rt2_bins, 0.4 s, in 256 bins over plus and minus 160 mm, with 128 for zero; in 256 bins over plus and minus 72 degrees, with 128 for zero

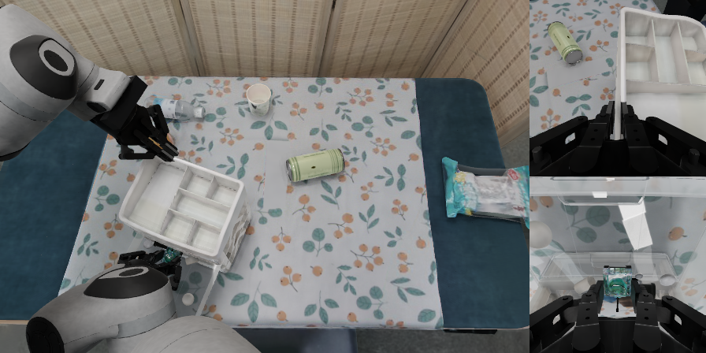R 347 199 110, 45 -18 -87, 38 93 0, 31. L 538 177 249, -23 -54 -81, -92 38 0, 8. Camera 220 -20 862, 39 0 -92, -2 -100 -1

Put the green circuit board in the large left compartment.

0 99 142 153 130 129 132 255 128 128 128 128 128 128 254
